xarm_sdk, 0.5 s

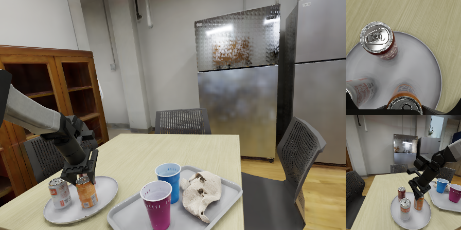R 453 136 97, 46 14 -88, 29 -96 0, 55. Camera -37 -338 453, 94 23 -23, 21 -97 -11
arm.set_servo_cartesian([453.5, 135.6, 96.6, 180.0, -28.6, 16.8])
arm.set_gripper_position(628)

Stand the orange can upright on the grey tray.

arm.set_servo_cartesian([447.5, 133.9, 141.5, 180.0, -32.9, 16.8])
arm.set_gripper_position(165)
